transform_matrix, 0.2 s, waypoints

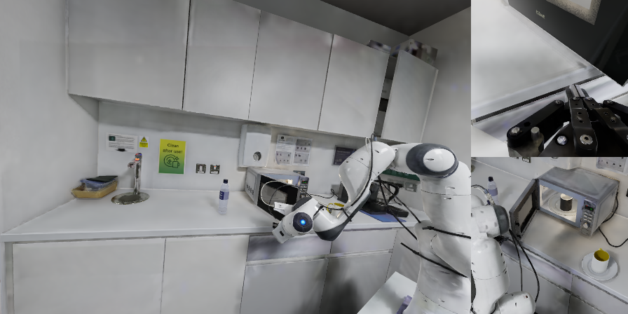R 517 246 14, 66 -49 -57, -61 -79 -3, 0. Camera -20 915 469, 86 -51 -10, -50 -86 11
matrix: 0.436 -0.607 0.665 0.517 -0.361 -0.794 -0.488 0.246 0.824 -0.027 -0.565 0.014; gripper: 0.000

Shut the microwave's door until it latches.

matrix: 0.409 -0.671 0.619 0.527 -0.366 -0.742 -0.562 0.235 0.836 0.003 -0.548 0.089
